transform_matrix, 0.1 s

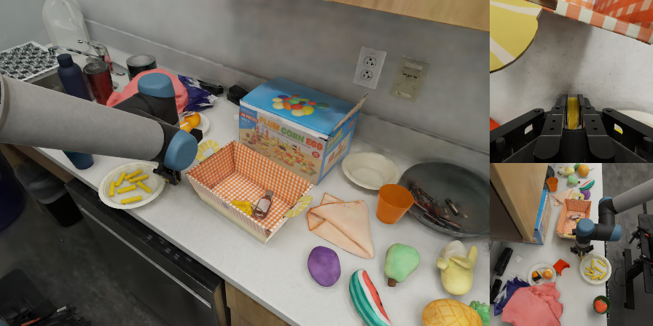R 519 130 24, 0 0 -100, -98 -19 0, 12. Camera 105 -404 672, 60 43 -68, 58 -82 0
matrix: 0.194 -0.981 0.000 0.519 -0.981 -0.194 -0.003 0.130 0.003 0.001 -1.000 0.024; gripper: 0.012

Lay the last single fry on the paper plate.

matrix: 0.195 -0.981 0.000 0.532 -0.981 -0.195 -0.003 0.130 0.003 0.001 -1.000 0.028; gripper: 0.000
